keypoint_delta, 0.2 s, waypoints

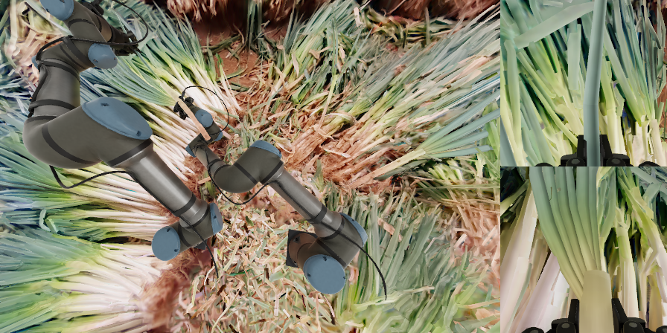R -475 734 549, -69 41 60, 51 -31 80, 30. L -611 527 716, -6 85 53, 85 -23 46, 13. Camera 947, -7 98 21, 100 7 0

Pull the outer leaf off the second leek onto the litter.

R499499500504500503499503496 L519399470499512483506507488
